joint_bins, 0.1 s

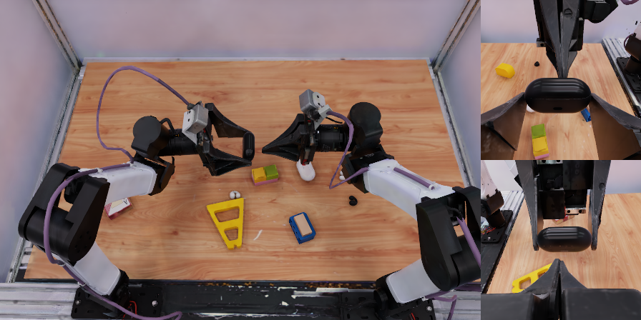R joints 20 86 45 48 -72 8, 279 -35 239, -2 100 2, 100 3 -4, 0. L joints -23 95 42 71 66 -17, 284 13 236, 0 -99 13, -100 0 1, 68. Camera -160 -5 943, 50 3 -86, 2 -100 -3

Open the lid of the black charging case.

130 129 130 126 129 127 0 128 128 128 128 128 128 76
